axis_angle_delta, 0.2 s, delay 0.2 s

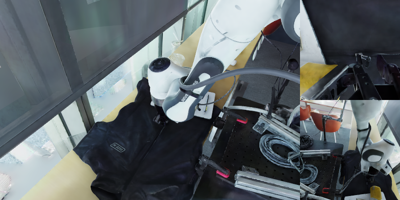R 569 17 49, 0 -20 -98, 0 98 -20, 30. Camera 298 551 747, 40 -60 -69, -83 -55 0

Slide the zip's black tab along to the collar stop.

position: 0.8 -0.4 -1.9; rotation: -0.33 -0.15 0.93 1.0; gripper: 0.0
